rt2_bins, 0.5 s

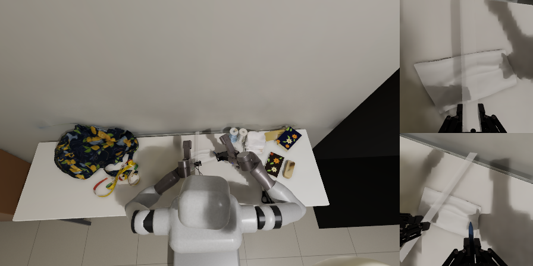R 402 -92 89, 45 49 -75, 53 -82 -21, 7. L 373 36 39, 44 -26 -86, -4 -96 27, 23. Camera -98 1 1309, 47 1 -88, -3 -100 -2

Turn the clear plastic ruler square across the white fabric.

0 128 130 127 148 150 105 255 122 118 123 121 134 164 193
